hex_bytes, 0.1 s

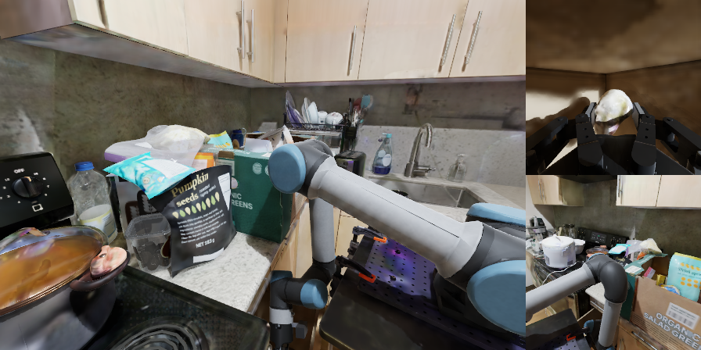R 63 765 387, -3 75 -66, -30 -63 -71, 47. Camera 885, 0 31 95, 100 -1 0

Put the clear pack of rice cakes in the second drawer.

7FC7CD83986D81581D719
